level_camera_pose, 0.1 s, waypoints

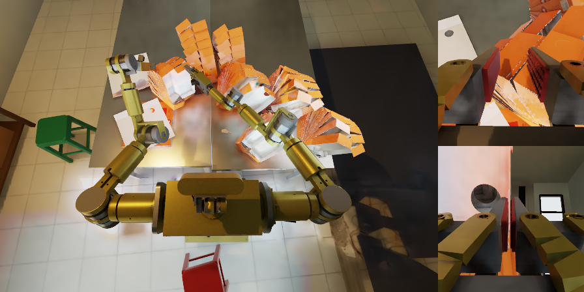R -180 892 776, -66 6 75, -3 -100 5, 2. L -388 890 788, 13 74 66, 99 -4 -14, 28. Camera 1218, 0 95 32, 100 0 0
R455723444434506575497400505002 L403722447513574566599496486028

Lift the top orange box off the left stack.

R455723444433507574496400505000 L403723447513575565599496485028
